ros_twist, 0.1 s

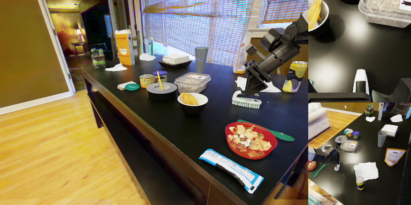R 370 -125 63, 58 30 -76, 44 -90 -2, 52. Camera 157 510 324, 72 -53 -45, -61 -79 -6

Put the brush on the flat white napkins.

twist: {linear: {x: 0.000, y: 0.000, z: 0.000}, angular: {x: 0.04, y: 0.03, z: 0.00}}
gripper: {position: 0.052}
